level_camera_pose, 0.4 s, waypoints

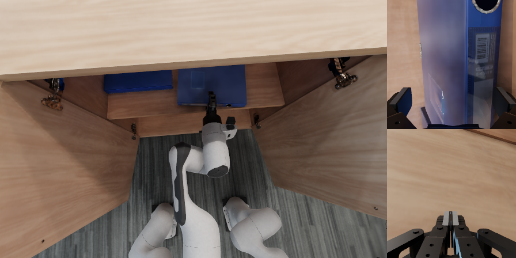R 606 592 -23, -81 11 57, 23 96 14, 1. L 76 620 266, -2 39 92, -2 92 -39, 85. Camera 1148, 1 98 21, 100 -1 0
R651648244419511557523596514001 L519655317498539592498592461085

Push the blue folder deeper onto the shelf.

R651648244419511557523596514000 L519654315498540592498592460085
